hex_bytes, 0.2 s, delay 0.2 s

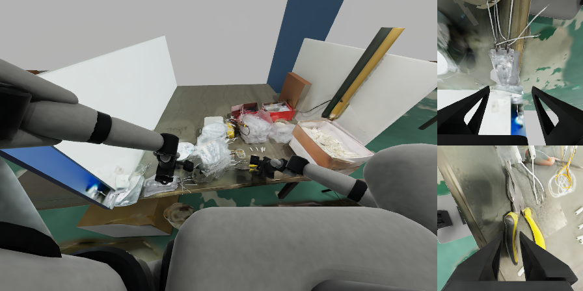R 216 601 376, -36 89 27, 28 -17 95, 31. L -248 499 296, -34 94 -4, 10 0 -99, 79. Base. Camera 629, -1 72 70, 100 1 0

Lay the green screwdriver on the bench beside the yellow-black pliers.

8227E17D481680A7FF9ED8008008008008008001B6800800800
